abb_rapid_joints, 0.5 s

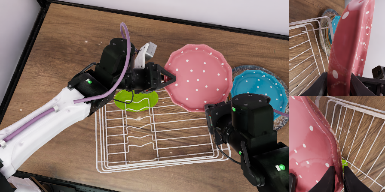R joints 26 75 64 -39 -1 86, 324 -148 207, 58 28 -77, -66 -40 -64, 10. L joints -29 103 76 -5 37 -59, 387 -28 214, 31 -85 -43, -4 -47 88, 22. Camera 151 1 758, 31 6 -95, 18 -98 0
T_ROB_R: MoveAbsJ [25.7,75.0,64.1,-38.9,-0.6,85.6], vmax, fine, tool0;
T_ROB_R: g_MoveTo 9.8;
T_ROB_L: MoveAbsJ [-29.4,102.6,75.5,-4.7,36.7,-59.4], vmax, fine, tool0;
T_ROB_L: g_MoveTo 21.7;

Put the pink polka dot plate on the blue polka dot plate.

T_ROB_R: MoveAbsJ [25.0,74.7,64.1,-39.2,-1.0,85.7], vmax, fine, tool0;
T_ROB_R: g_MoveTo 0.0;
T_ROB_L: MoveAbsJ [-27.2,98.7,72.8,-6.5,38.7,-57.9], vmax, fine, tool0;
T_ROB_L: g_MoveTo 58.4;
